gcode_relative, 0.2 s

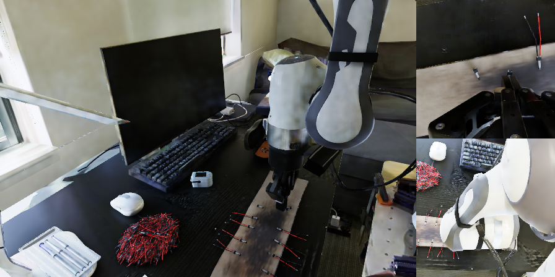R 325 59 43, 0 1 -100, 10 99 1, 3. Camera 158 611 497, 50 -75 -44, -84 -54 -5

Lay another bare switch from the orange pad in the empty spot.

G91 G1 X-0.2 Y0.0 Z-6.1 A0.0 B0.0 C0.0 S0.1
